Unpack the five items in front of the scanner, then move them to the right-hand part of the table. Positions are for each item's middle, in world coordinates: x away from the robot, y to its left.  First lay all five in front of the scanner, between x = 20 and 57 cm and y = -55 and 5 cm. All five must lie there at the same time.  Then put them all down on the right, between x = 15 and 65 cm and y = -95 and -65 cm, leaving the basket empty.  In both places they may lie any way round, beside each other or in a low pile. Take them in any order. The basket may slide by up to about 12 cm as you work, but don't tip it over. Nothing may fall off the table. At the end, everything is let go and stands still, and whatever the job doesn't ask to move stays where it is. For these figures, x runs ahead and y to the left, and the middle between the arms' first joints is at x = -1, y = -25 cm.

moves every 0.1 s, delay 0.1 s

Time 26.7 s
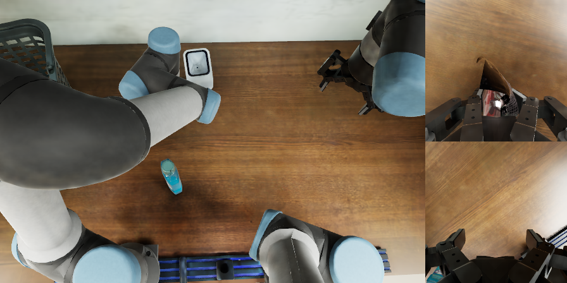C568 R574640332501600501579500439085 L470715362491599486405487470035

L501499501500500500540
L500493500500500500531
L500487500500500500518
L500483501501500499505
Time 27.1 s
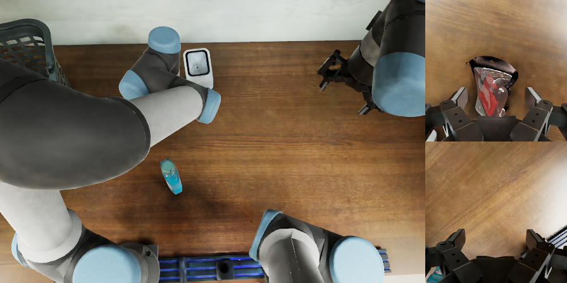C568 R574640332501600501579500439085 L470714362491599486406487470082

L501482502
L501481502
L501483501
L501489501
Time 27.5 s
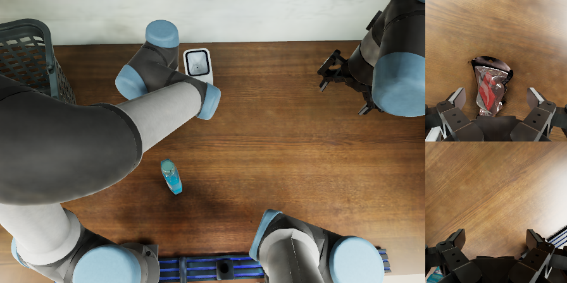C568 R574640332501600501579500439085 L470709362492599486405488470085

L501494501
L501497502
L501497502
L501497502
L501497501
L500498501
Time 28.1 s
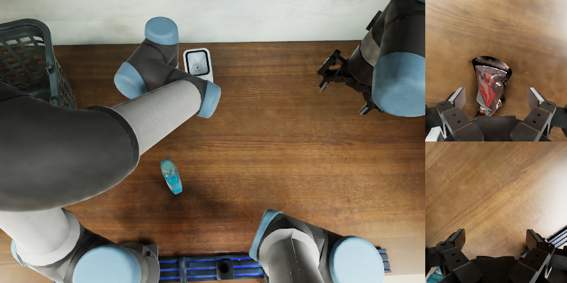C568 R574640332501600501579500439085 L470707362492599486405488470085

hold
hold
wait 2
L495494505500497500500
L481477517501490500500
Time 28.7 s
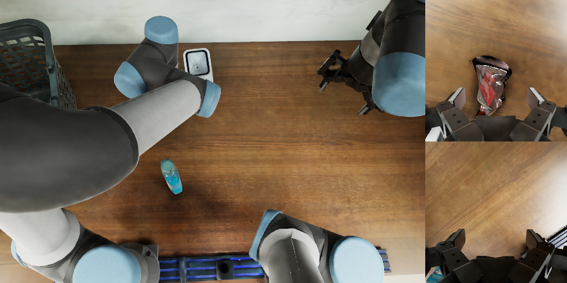C568 R574640332501600501579500439085 L470707363492599487405488470085

L458452533503480499500
L432426543505470499500
L408403542507462499500
L388386529507456499500
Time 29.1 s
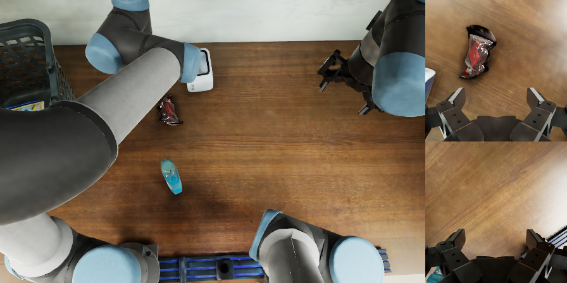C568 R574640332501600501579500439085 L453688374496599489417491445085

L423422513505471499500
L418418498505470499500
L410408483506468500500
L419418484505471500500
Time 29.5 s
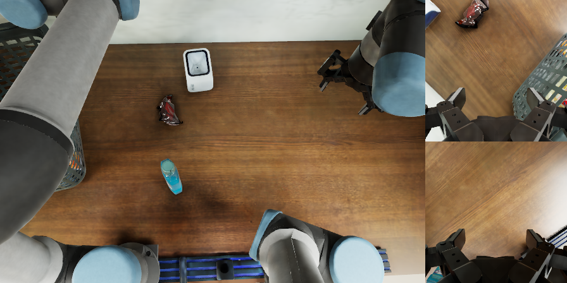C568 R574640332501600501579500439085 L421655378501600495447496415085

L429425472504474500500
L435428464504475500500
L426415454505471500500
L456448466503482500500
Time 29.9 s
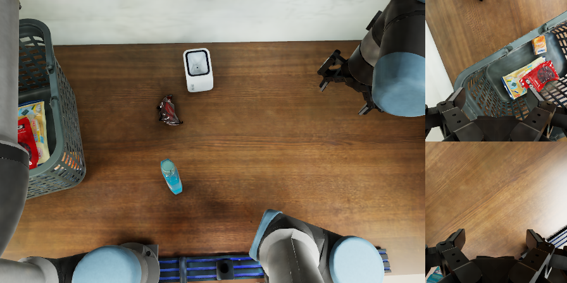C568 R574640332501600501579500439085 L392624367501600501481502402085

L481476483502492500500
L495495496
hold
hold
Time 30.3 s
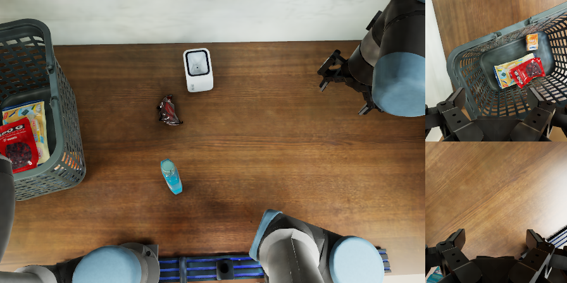C568 R574640332501600501579500439085 L385615361501600504492504400085

hold
L493519500496496499500
L476565497486488497500
L456623486473477495500
L465598486478482496500
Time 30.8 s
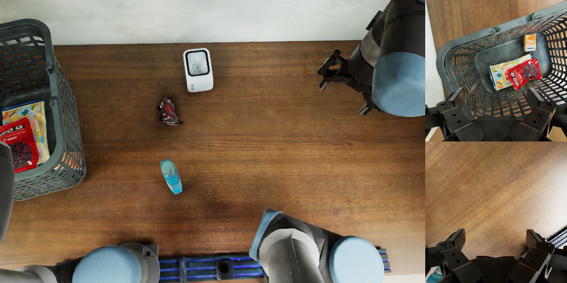C568 R574640332501600501579500439085 L380628360503600494501494400085

L463614470474479496500
L466626452470477495500
L471611457474480496500
L482586456478484497500
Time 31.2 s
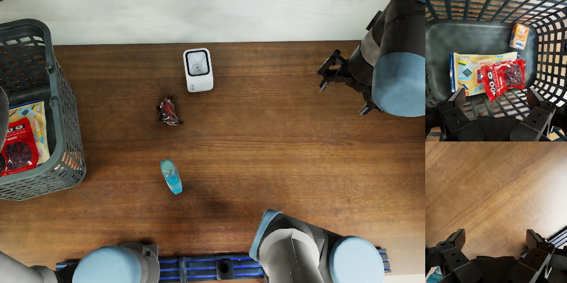C568 R574640332501600501579500439085 L366672348516591463527460412085

L490558466485490498500
L492548471487491498500
L499513492496498500500
L500502499
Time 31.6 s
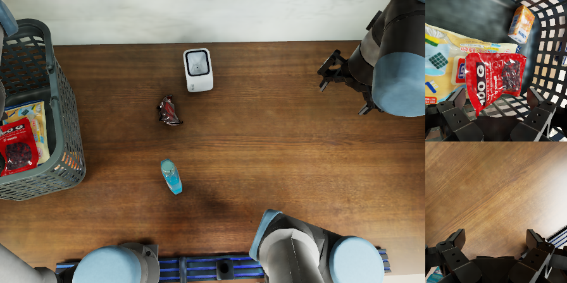C568 R574640332501600501579500439085 L362691337523583450536445425085

L500503499
L500503499
L500503499
L500502499
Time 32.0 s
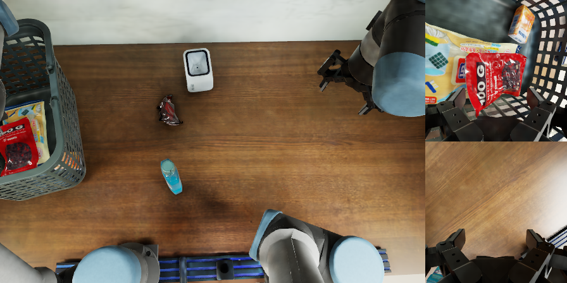C568 R574640332501600501579500439085 L362691337523583450536445425085

hold
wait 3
L501506499
L501512498
L501516497
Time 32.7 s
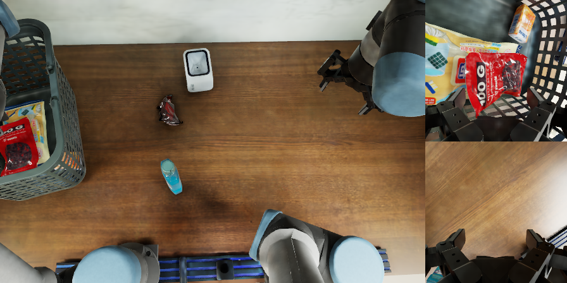C568 R574640332501600501579500439085 L362693337523583449536444425085

L501515498
L501511499
L500508500
L500506500
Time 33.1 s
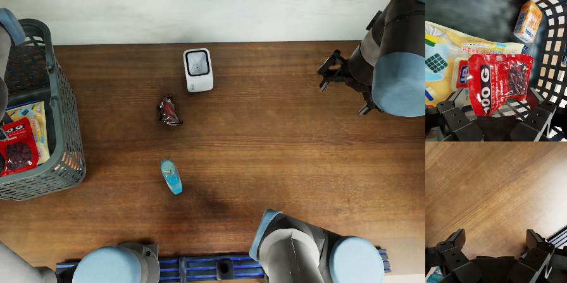C568 R574640332501600501579500439085 L363698336523583449536444425085

L500506500
L500503500501500500460
L500501500501500500460
L500500500501500500460
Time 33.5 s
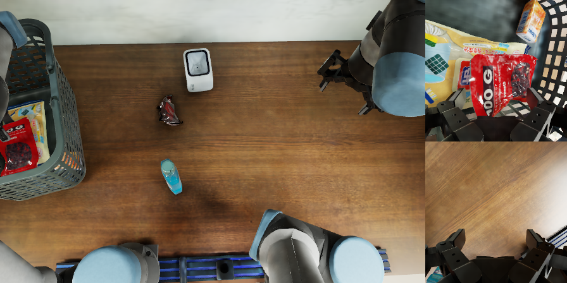C568 R574640332501600501579500439085 L363700336523583449536444425076

L500499500500500500460
L500498501500500500460
L500498501500500500460
L500499501500500500467
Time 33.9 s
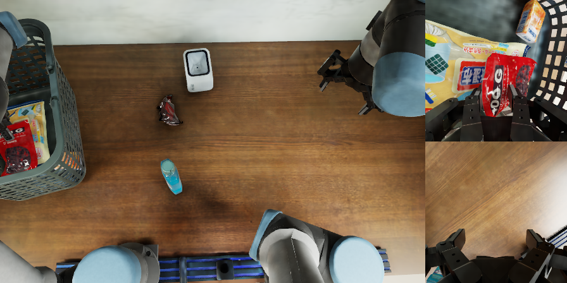C568 R574640332501600501579500439085 L363699336523583449536444425029

L499499501501500500476
L499499501501500500476
L499500501501500500476
L501494502
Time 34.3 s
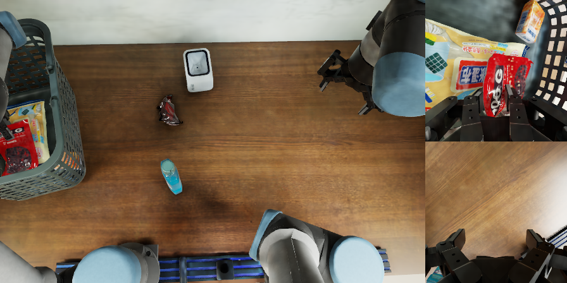C568 R574640332501600501579500439085 L363699336523583450536444425023

L503489502
L505484502
L505483503
L505482503
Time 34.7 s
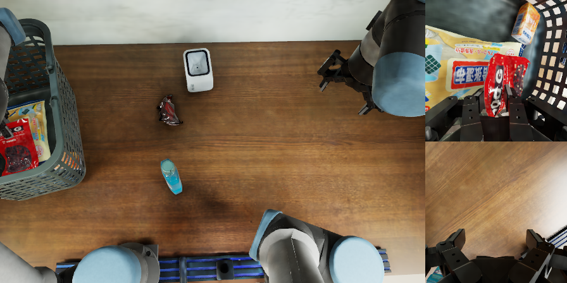C568 R574640332501600501579500439085 L364697336523583449536444425022

L505482504
L505482503
L503487503
L501493502
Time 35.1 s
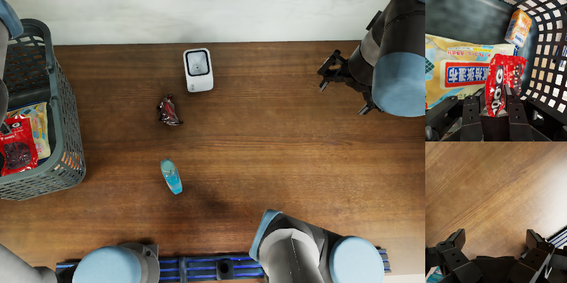C568 R574640332501600501579500439085 L365691336523583449536444425021

L500497502
L500497502
L500498501
hold
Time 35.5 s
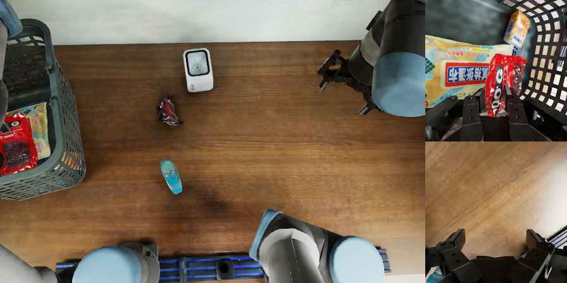C568 R574640332501600501579500439085 L366690337523583450536445425021

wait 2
L504488507500502502490
L516458524500508506490
L536416543502515511490
L556379552504521516490
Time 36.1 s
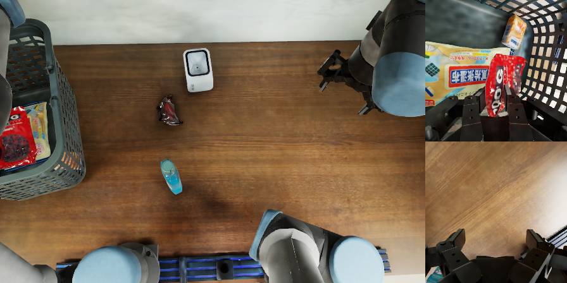C568 R574640332501600501579500439085 L369681342517584449534446423020

L542413534504515511490
L550404525505517513490
L559392515507519514490
L552405513507516512490
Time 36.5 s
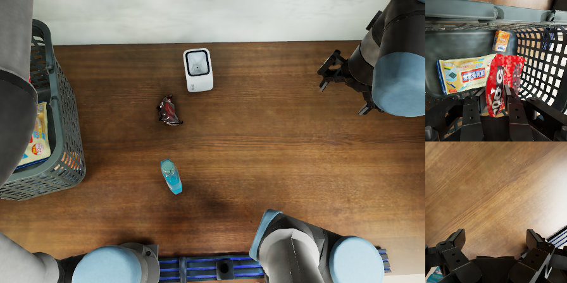C568 R574640332501600501579500439085 L387644355491588453524456414020

L544418500507514510490
L538427493506512508490
L539426491506513508490
L516468495503506504490
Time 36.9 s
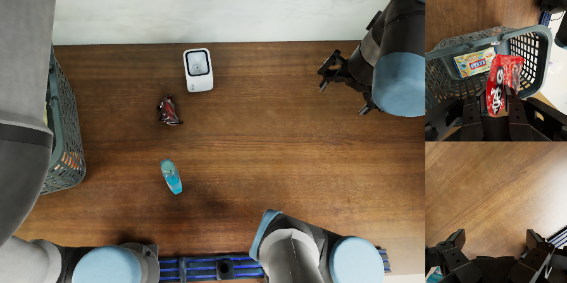C568 R574640332501600501579500439085 L405611355471589464512466407020

L503493499
hold
hold
hold
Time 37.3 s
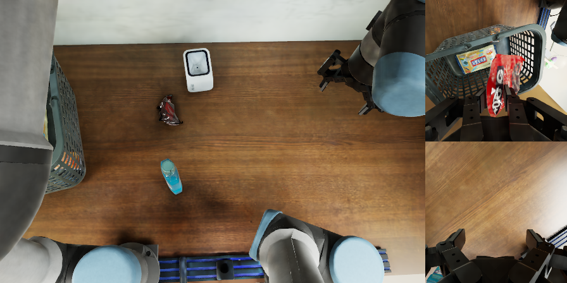C568 R574640332501600501579500439085 L408606354468589467509468406020

hold
L513513508498501498490
L551544528493503494490
L606588546485507488490
L587572535487506491490
L616594526482507490490
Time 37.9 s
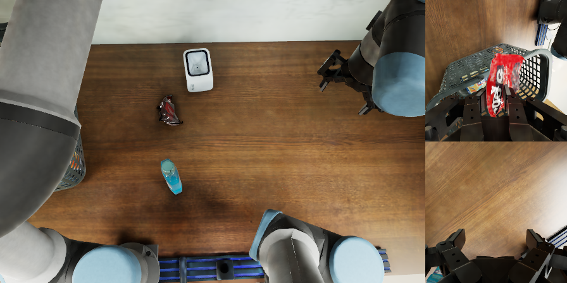C568 R574640332501600501579500439085 L430624365474588459501458409019

L649619508477507490490
L633606504479506491490
L632607476478505494490
L634614450476505497490
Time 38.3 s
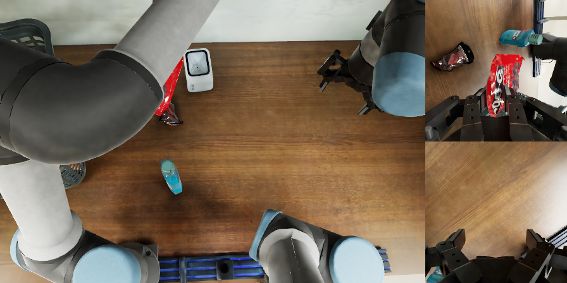C568 R574640332501600501579500439085 L475659368480578441489438422019

L617601453479504498490
L590583443482503501490
L571571442485502502490
L561562448487502502490
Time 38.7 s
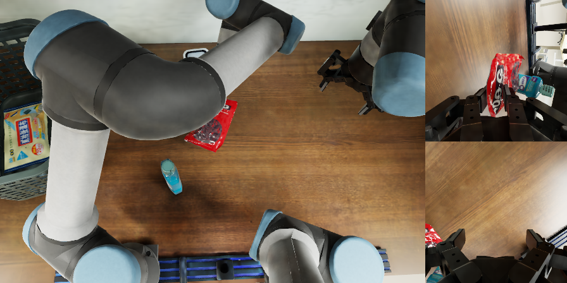C568 R574640332501600501579500439085 L514693351478562425484422440019

L530533470493500501490
L509513489497500501490
L506510492
L499503499
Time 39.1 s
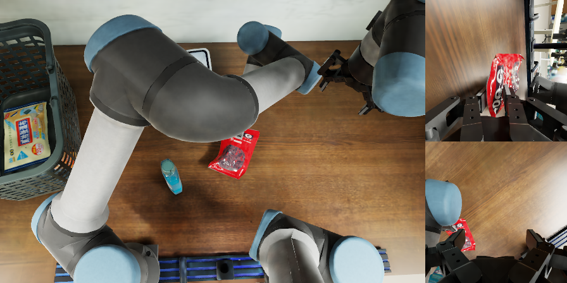C568 R574640332501600501579500439085 L527705339476554420484416448019

L499502499
L499503499
L499503499
L499502500
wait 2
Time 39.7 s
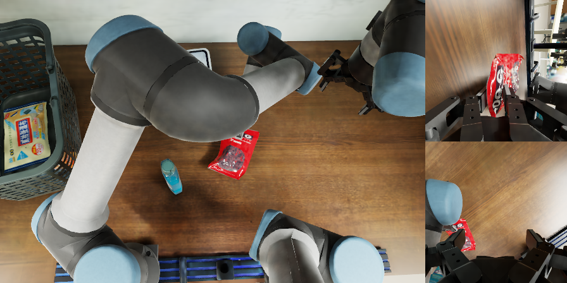C568 R574640332501600501579500439085 L527706339476554419485416448019

hold
L500506500
L500512499
L500511499
L500507500500500500514
L500504500
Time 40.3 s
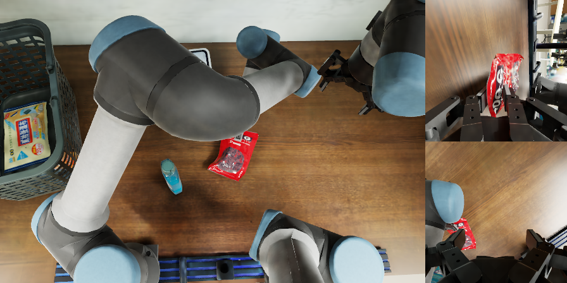C568 R574640332501600501579500439085 L527709339476554419485416448019

L500505500500500500523
L500505500500500500517
L501503501500500500531
L501501502500500500522
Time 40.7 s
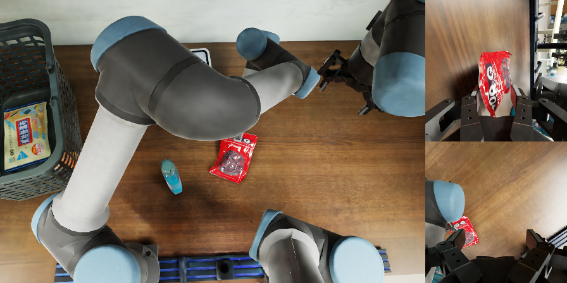C568 R574640332501600501579500439085 L527710339476554419485416448042

L501500502500500500540
L501500502500500500530
L502499506500500500521
L503497509500500500513
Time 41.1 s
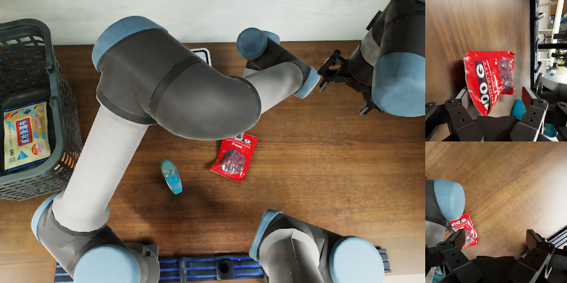C568 R574640332501600501579500439085 L527710340476554419485416449078

L503497511
L502497509
L502497509
L501498506
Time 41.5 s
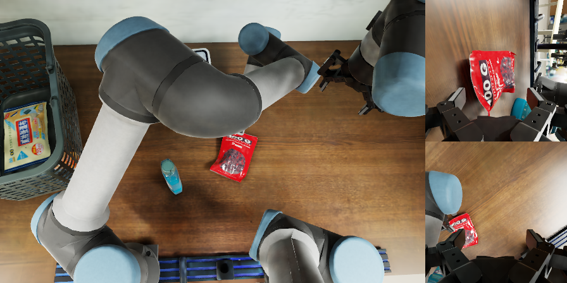C568 R574640332501600501579500439085 L528709343476553419485415449085

L502494507
L502490508
L503487511
L502487511
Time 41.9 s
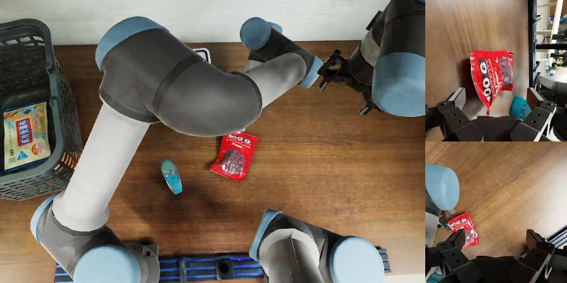C568 R574640332501600501579500439085 L529707345476553419485415449085

L502492508
L500496504
hold
hold
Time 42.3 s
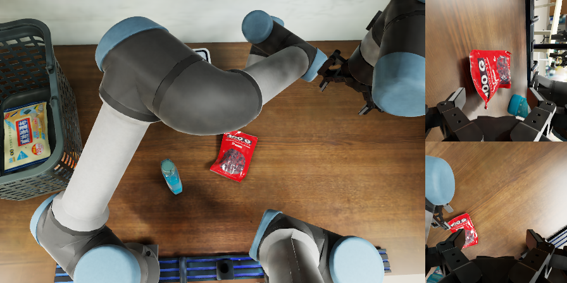C568 R574640332501600501579500439085 L529704347476553419485415449085

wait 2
L496496504501500498500
L485485510502499494500
L467469519504498489500
L447453527507497483500
L428440530510497479500
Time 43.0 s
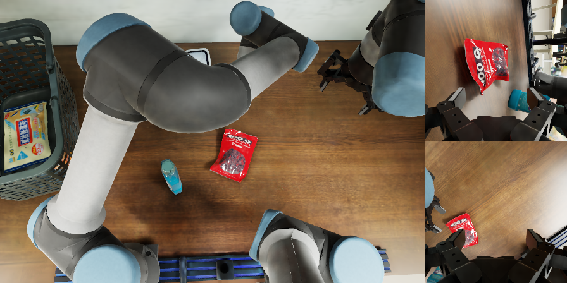C568 R574640332501600501579500439085 L522698352482558420479419446085

L411430526514498476500
L396424518518498475500
L385421505521499476500
L379422491524499478500
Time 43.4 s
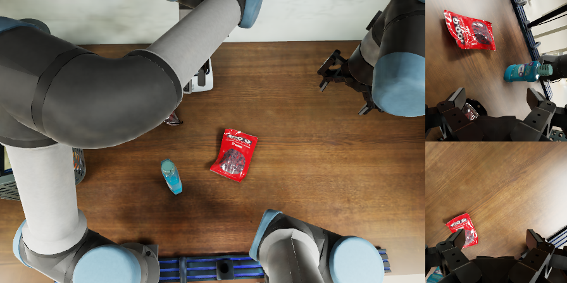C568 R574640332501600501579500439085 L489673360504573432459439432085

L378424474527501481500
L382430458529501484500
L391437444529502489500
L404446434528502493500
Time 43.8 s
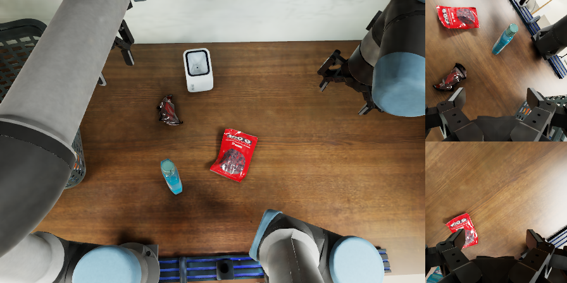C568 R574640332501600501579500439085 L450650353521587455449471419085

L418454429527503498500
L434463429524503501500
L449471434521503504500
L463479444517502504500
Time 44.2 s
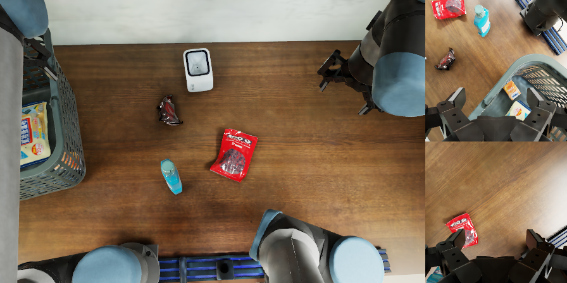C568 R574640332501600501579500439085 L416631325524596489445504417085

L475485457512502504500
L486491473507501503500
L494496488503500502500
L499499496
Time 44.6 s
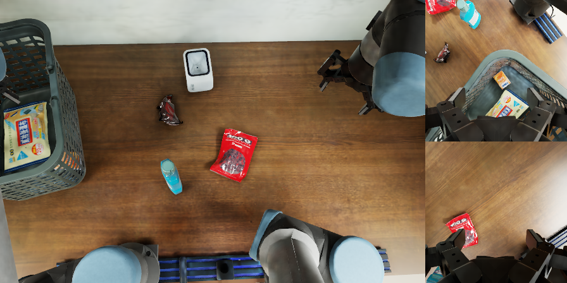C568 R574640332501600501579500439085 L408626311520598502443513419085

hold
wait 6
L499505503499500499500
L495520511496499496500
L490541522492496492500
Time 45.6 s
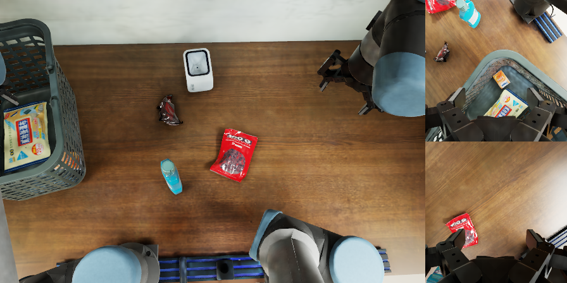C568 R574640332501600501579500439085 L407627311520598502443513419085

L486563529487494489500
L485581529484492486500
L485595525482491484500
L486602517482489483500
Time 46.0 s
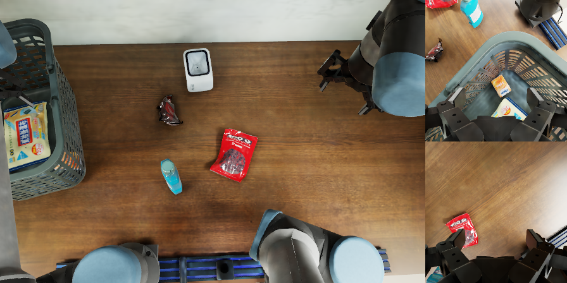C568 R574640332501600501579500439085 L402650320534593488451507413085

L489603508482488483500
L493598499484489484500
L498586493486490486500
L501567491489492489500
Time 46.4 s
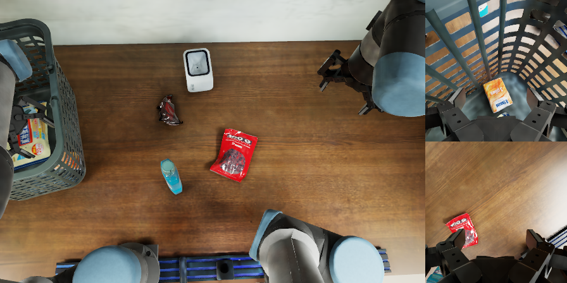C568 R574640332501600501579500439085 L399686323554580476464496407085

L502542492493494493500
L501519496497497496500
L500506499
hold
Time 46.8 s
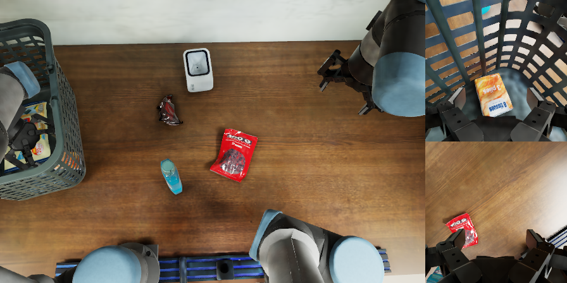C568 R574640332501600501579500439085 L399700320562574473470491405085

hold
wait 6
L500506500
L500512500
L501516500
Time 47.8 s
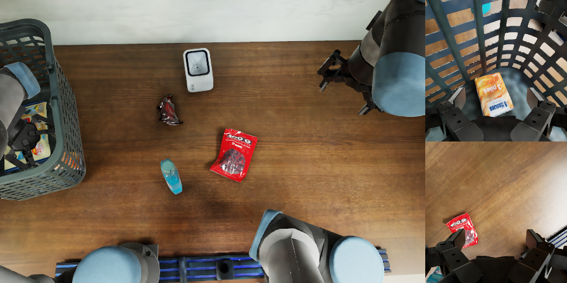C568 R574640332501600501579500439085 L399701320563573473470491405085

L501516500
L501514499
L501511499
L501508499
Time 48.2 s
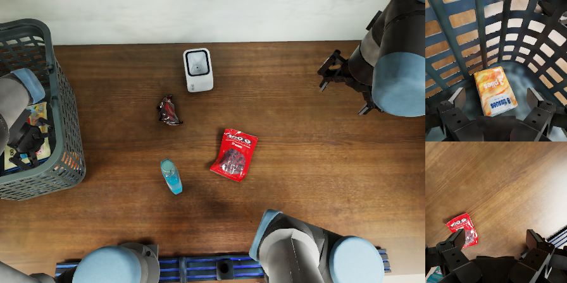C568 R574640332501600501579500439085 L399707321563573474470492405085

L501506499
L501506499
L501504499499501500460
L501502499499501500460
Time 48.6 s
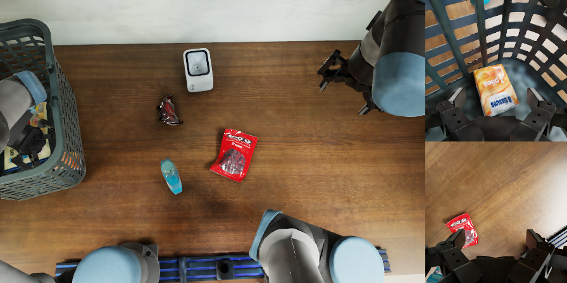C568 R574640332501600501579500439085 L399708321563573474470492405085

L501501499500500500460
L500500499500500500460
L500500500500500500460
L500499500500500500460
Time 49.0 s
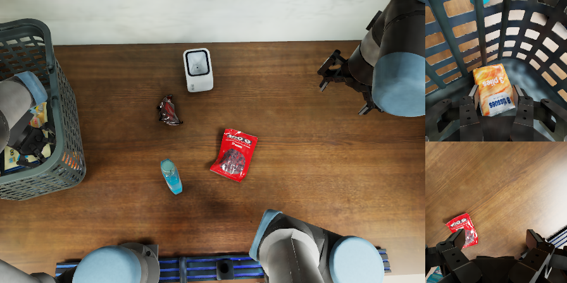C568 R574640332501600501579500439085 L399709320563573473469491405046

L501500500500500500460
L501500500500500500460
L500494500
L500488500
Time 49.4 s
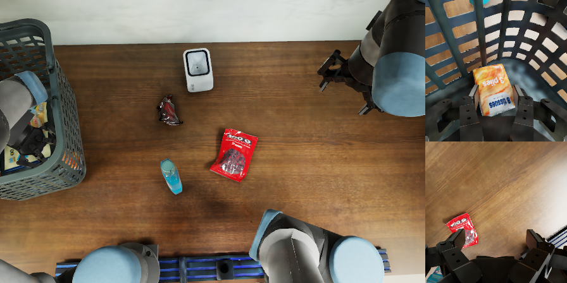C568 R574640332501600501579500439085 L399709320563573473469491405046

L500483500
L500482500
L499482501
L499482501
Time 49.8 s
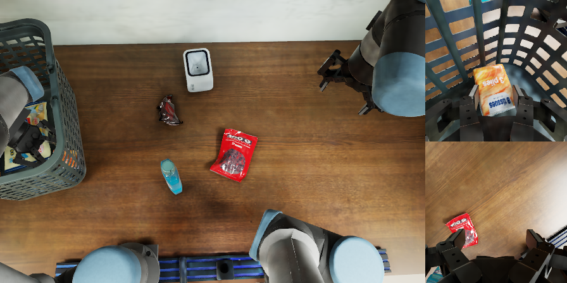C568 R574640332501600501579500439085 L399704320563573473469491405046

L499485501
L499490501
L499495501
L499498501
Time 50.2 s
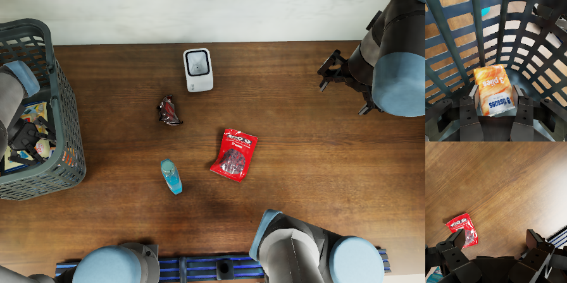C568 R574640332501600501579500439085 L399700320563573473469491405045

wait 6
L497484512504502502490
L492440539515506506490
L492378566528511511490
L496400550523508509490
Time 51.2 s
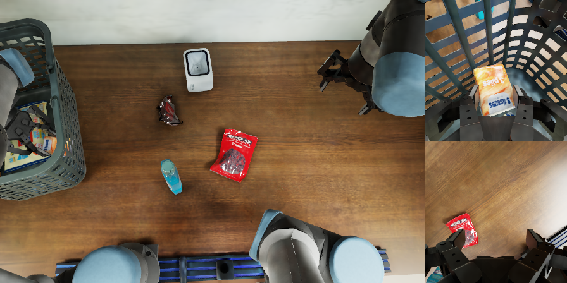C568 R574640332501600501579500439085 L397686329558578478465500406045

L507373544527510510490
L520350530530512511490
L519366525527511510490
L523391504521509508490
